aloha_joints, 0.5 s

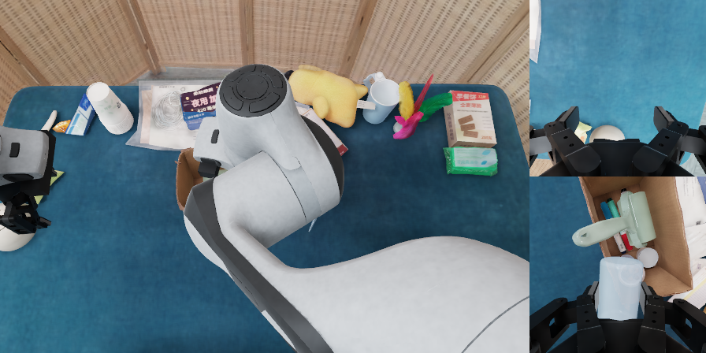R joints 16 -12 19 -142 2 134 -93, 385 6 236, 6 -1 -100, 99 -16 6, 44. L joints 7 -31 14 -156 9 125 51, 335 378 256, 0 0 -100, -99 -13 0, 85. Camera 151 -7 872, 36 0 -93, 3 -100 1
[0.119, -0.544, 0.249, -2.718, 0.161, 2.177, 0.891, 1.00, 0.271, -0.203, 0.331, -2.482, 0.031, 2.333, -1.618, 0.51]

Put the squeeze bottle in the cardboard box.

[0.119, -0.544, 0.249, -2.718, 0.161, 2.177, 0.891, 1.00, 0.311, 0.057, 0.378, -2.202, -0.114, 2.286, -1.707, 0.04]
